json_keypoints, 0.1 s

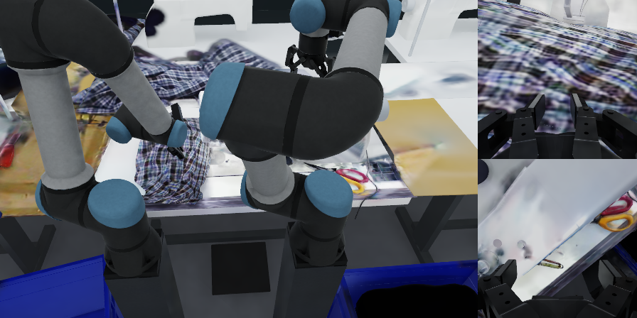R 329 -253 320, 1 -2 -100, -67 -74 1, 85. L 389 152 29, 6 -34 -94, -98 -19 0, 30. Camera -550 -2 845, 74 -4 -68, -6 -100 0
{"right": {"points": [328.1, -250.6, 440.3, 364.4, -214.2, 319.8, 294.1, -292.2, 320.8]}, "left": {"points": [381.5, 192.6, 141.6, 364.5, 146.9, 29.1, 413.5, 156.3, 29.0]}}

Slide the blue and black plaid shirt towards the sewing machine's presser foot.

{"right": {"points": [328.1, -250.6, 440.1, 364.3, -214.1, 319.6, 294.0, -292.2, 320.7]}, "left": {"points": [391.6, 181.2, 148.7, 375.7, 136.2, 35.8, 424.4, 146.7, 35.8]}}
